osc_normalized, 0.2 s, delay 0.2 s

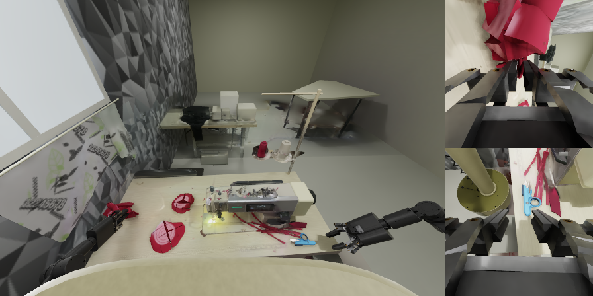R 394 -500 96, 3 57 -82, 100 -5 0, 39. L 544 532 67, 88 -4 -48, 48 -4 88, 9. Base. Camera 112 -1 844, 80 0 -61, 0 -100 0

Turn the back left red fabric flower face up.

[0.000, 0.000, 0.000, 0.000, 0.000, 0.000, 0.02, 0.000, 0.005, 0.002, 0.000, 0.000, 0.000, 0.81, 0.000, 0.000, -0.005]
